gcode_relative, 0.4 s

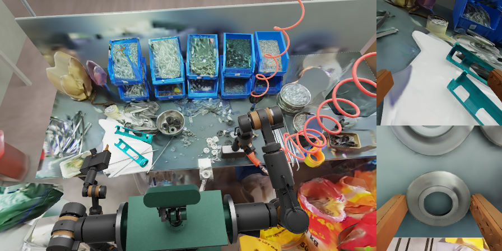R 369 -317 12, 0 0 -100, 0 -100 0, 46. L 433 414 140, 92 -1 -40, 12 -95 30, 72. Camera -89 -45 1305, 47 -2 -88, -7 -100 -1

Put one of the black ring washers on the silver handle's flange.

T1 G91 G1 X-0.5 Y3.8 Z29.0 A-0.1 B-0.1 C-0.3 S40.9
